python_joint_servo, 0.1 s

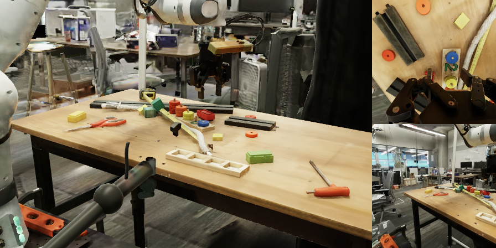R joints -13 33 7 -84 -4 116 -75, 701 -104 102, 0 -1 -100, -93 36 -1, 60. Camera -446 -809 437, 78 54 -30, 57 -82 0
arm.servo_j([-0.235, 0.568, 0.115, -1.458, -0.065, 2.019, -1.311])
arm.gripper.move(0.060)

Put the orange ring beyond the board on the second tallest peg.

arm.servo_j([-0.290, 0.609, 0.107, -1.396, -0.053, 1.988, -1.390])
arm.gripper.move(0.059)
